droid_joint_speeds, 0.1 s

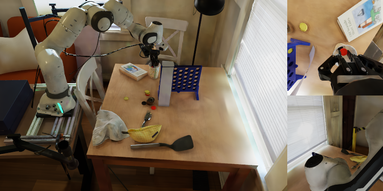R joints 29 45 5 -90 -3 134 20, 579 388 92, -4 3 -100, -27 96 3, 31. Camera 457 -1002 1009, 2 76 -65, 100 -4 0

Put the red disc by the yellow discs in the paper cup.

[-0.02, -0.02, 0.02, -0.04, -0.04, 0.03, 0.03, 0.86]
